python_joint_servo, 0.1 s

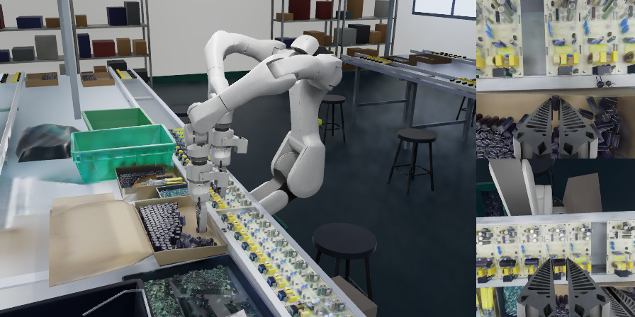R joints 25 7 -123 -84 19 8 57, 399 146 81, 4 2 -100, 2 100 2, 34. L joints -25 37 144 -72 29 -54 -24, 518 301 28, 0 0 -100, 2 100 0, 16. Camera 906 1753 826, -32 -88 -34, -94 34 0
right.servo_j([0.435, 0.125, -2.147, -1.467, 0.332, 0.140, 1.002])
right.gripper.move(0.034)
left.servo_j([-0.433, 0.646, 2.512, -1.255, 0.506, -0.944, -0.418])
left.gripper.move(0.016)

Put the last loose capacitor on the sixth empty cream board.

right.servo_j([0.436, 0.119, -2.152, -1.471, 0.328, 0.141, 0.998])
right.gripper.move(0.029)
left.gripper.move(0.012)
